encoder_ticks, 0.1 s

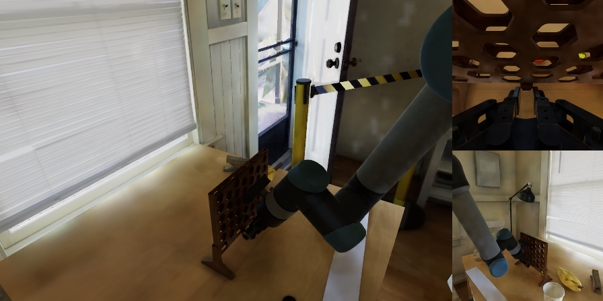R joints -198 -51 119 -190 -84 -9, 646 -50 55, 54 -8 -84, -14 -99 0, 16. Camera 402 486 633, 43 -77 -47, -88 -46 -6
-210,1464,3406,-118,1088,1948,16

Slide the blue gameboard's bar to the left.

-211,1462,3411,-122,1088,1948,0
